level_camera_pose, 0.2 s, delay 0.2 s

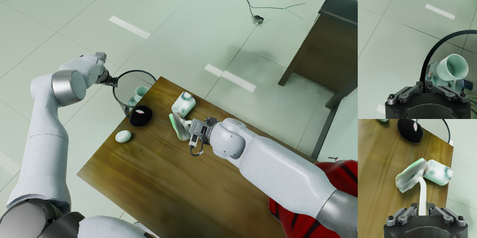R 87 822 389, -14 84 52, 29 -47 83, 19. L -327 1053 738, 12 94 32, 99 -7 -16, 5. Camera 980, 0 89 46, 100 0 0
R522706347486584552529453583019 L418763434512594532599493484005

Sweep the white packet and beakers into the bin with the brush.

R529708341486585551553463576000 L418763434512594532599493484000
